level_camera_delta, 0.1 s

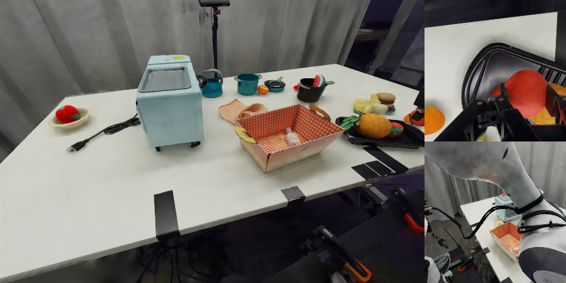R 610 281 438, -3 100 0, -99 -3 -14, 43. Camera 393, -2 63 78, 100 4 0

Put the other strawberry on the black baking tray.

R508538503501496498460
